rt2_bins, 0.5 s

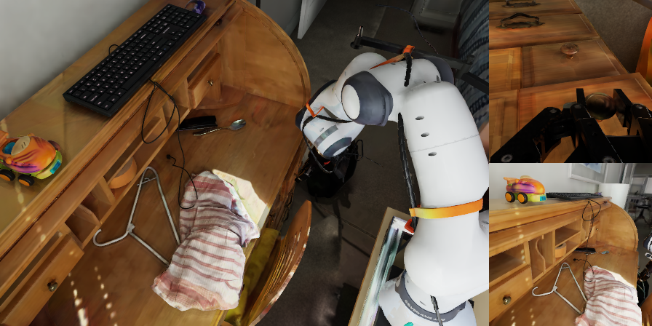R 418 -372 -115, 36 22 -91, -7 98 20, 35. Camera 236 414 963, 29 -54 -79, -88 -47 0

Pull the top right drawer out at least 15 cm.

0 48 121 128 128 128 128 255
